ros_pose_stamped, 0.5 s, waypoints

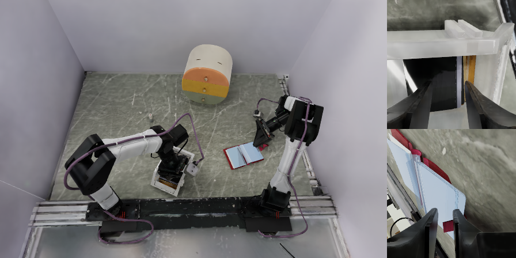R 291 -312 20, -25 76 -61, 18 -58 -80, 18. L 132 78 49, -33 -31 -89, -90 40 19, 32. Camera -175 35 938, 51 -5 -86, -3 -100 4
right_pose: {position: {x: 0.2909, y: -0.3116, z: 0.0205}, orientation: {x: -0.885, y: -0.136, z: 0.073, w: 0.438}}
right_gripper: {position: 0.0182}
left_pose: {position: {x: 0.1321, y: 0.0782, z: 0.0494}, orientation: {x: 0.546, y: -0.805, z: 0.040, w: 0.230}}
left_gripper: {position: 0.0317}

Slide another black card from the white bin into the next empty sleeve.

right_pose: {position: {x: 0.2909, y: -0.3115, z: 0.0206}, orientation: {x: -0.886, y: -0.136, z: 0.073, w: 0.438}}
right_gripper: {position: 0.0195}
left_pose: {position: {x: 0.1557, y: 0.0711, z: 0.0471}, orientation: {x: 0.546, y: -0.805, z: 0.028, w: 0.230}}
left_gripper: {position: 0.0489}
